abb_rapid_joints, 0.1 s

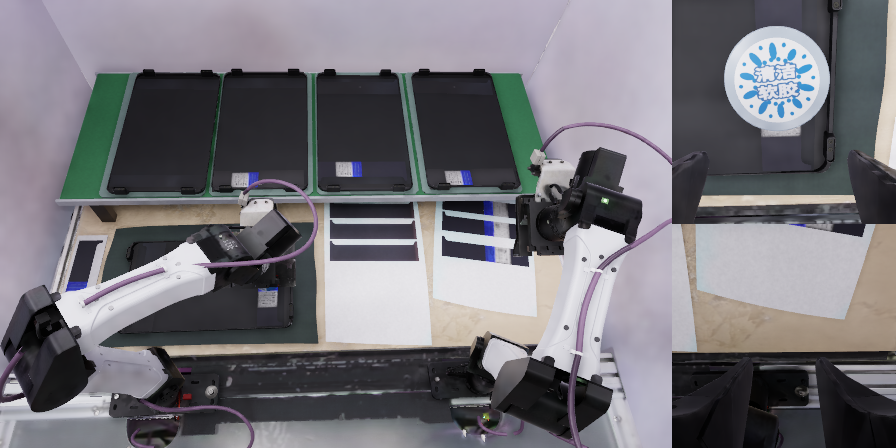R joints -26 61 74 -79 -11 -23, 179 -370 223, 43 -1 -90, -2 -100 0, 41. L joints -53 75 57 -51 -23 -48, 194 117 118, 50 -3 -87, -2 -100 2, 89. Camera -180 19 963, 49 -6 -87, -6 -100 3
T_ROB_R: MoveAbsJ [-26.3,61.0,73.6,-78.7,-10.9,-22.5], vmax, fine, tool0;
T_ROB_R: g_MoveTo 40.6;
T_ROB_L: MoveAbsJ [-53.5,74.8,56.7,-51.1,-23.4,-47.8], vmax, fine, tool0;
T_ROB_L: g_MoveTo 89.3;

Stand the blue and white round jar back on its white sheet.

T_ROB_R: g_MoveTo 40.1;
T_ROB_L: MoveAbsJ [-51.2,77.6,53.6,-44.7,-22.4,-45.2], vmax, fine, tool0;
T_ROB_L: g_MoveTo 89.6;
